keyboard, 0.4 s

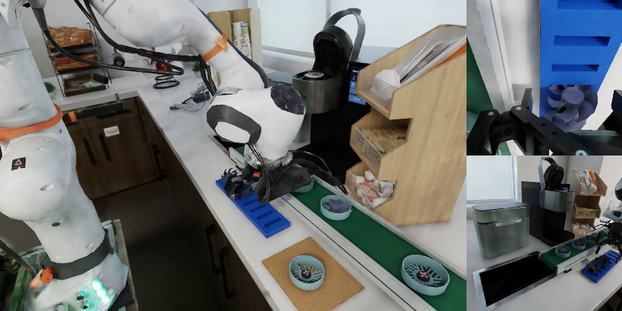R -6 452 615, -25 87 42, -87 -2 -49, 80. Camera 488, -5 48 88, 100 10 0

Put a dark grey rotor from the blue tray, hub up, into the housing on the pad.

> r1 s1 x1
